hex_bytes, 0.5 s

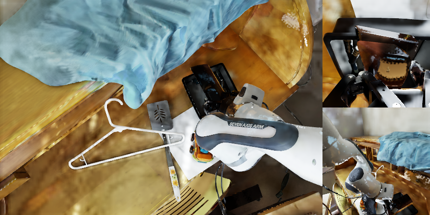R 190 901 248, -24 83 50, -91 -1 -42, 54. Camera 968, 0 97 23, 100 0 0

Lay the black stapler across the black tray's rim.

80D80380780380A80800C
